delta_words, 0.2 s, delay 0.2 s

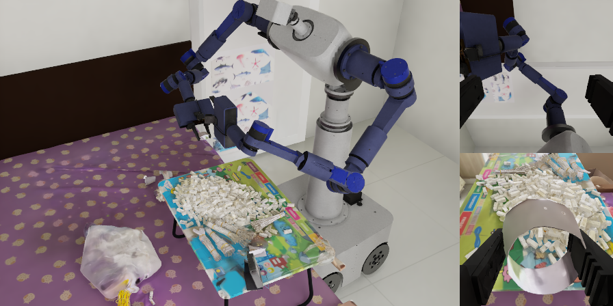R -101 1016 1603, 35 50 -79, -91 -2 -41, 39. L -58 822 1476, -40 0 91, 1 -100 1, 65. Camera 1452, 0 56 83, 100 0 0

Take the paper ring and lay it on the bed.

R left 65 down 178 away 176 tipaway 33 cw 2 tipleft 13 close 39 L down 3 away 2 tipaway 0 open 1
